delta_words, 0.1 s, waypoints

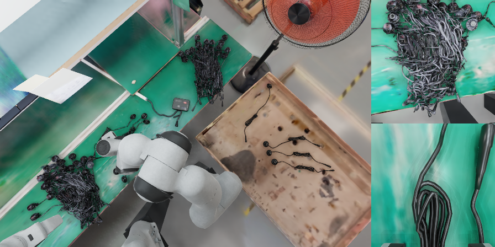R -374 1082 32, -4 100 4, -60 -6 80, 47. L -562 793 -309, 0 100 5, 81 -3 59, 78. Camera 1246, 0 99 16, 100 0 0

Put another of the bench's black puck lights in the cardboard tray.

R left 1 up 2 away 2 tipleft 1 open 1 L down 1 tipaway 0
